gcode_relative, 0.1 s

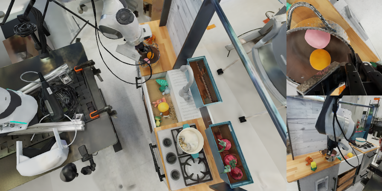R 630 183 68, 24 11 -97, -64 77 -7, 7. Camera 450 -341 883, 11 30 -95, 93 -35 0

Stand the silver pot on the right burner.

G91 G1 X-0.4 Y-18.0 Z12.2 A0.0 B0.0 C0.0 S0.0
